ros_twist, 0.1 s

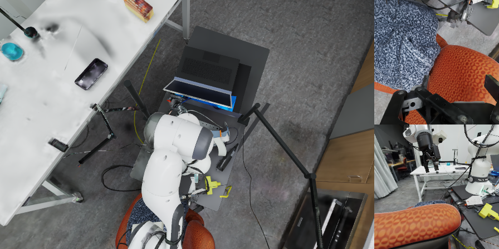R -50 366 216, -26 -11 -96, -84 -46 28, 88. Camera -43 61 1273, 9 -23 -97, -94 -34 0

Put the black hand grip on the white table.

twist: {linear: {x: -0.352, y: -0.213, z: -0.070}, angular: {x: 0.07, y: 0.18, z: 1.61}}
gripper: {position: 0.088}
